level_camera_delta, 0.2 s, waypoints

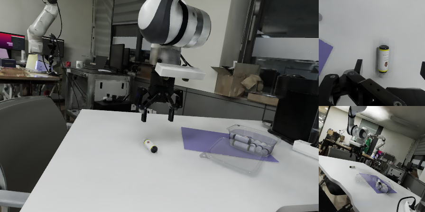R 15 172 603, 1 100 0, -90 0 -44, 89. Camera 278, 2 20 98, 99 -12 0

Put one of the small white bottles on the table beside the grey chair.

R498500503500500500500
